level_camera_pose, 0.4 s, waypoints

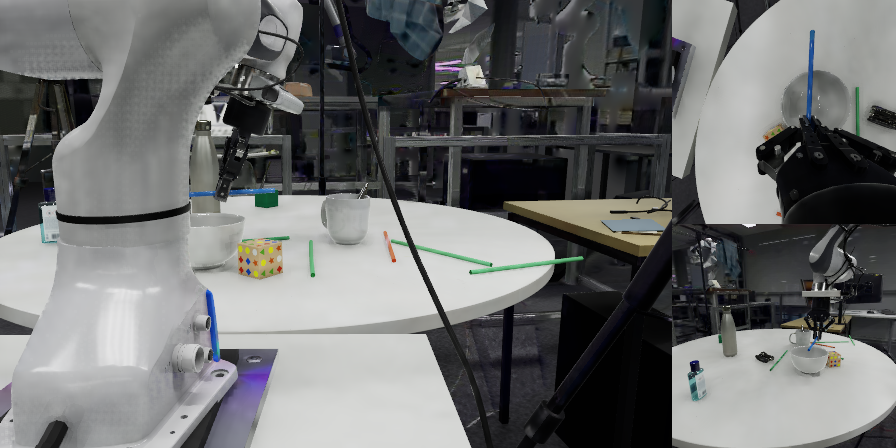R -196 132 951, -32 94 -10, -27 1 96, 8. Camera 262, 0 19 98, 100 0 0
R451533488468594490473501596008

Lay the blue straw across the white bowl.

R450533488467594492475500597008
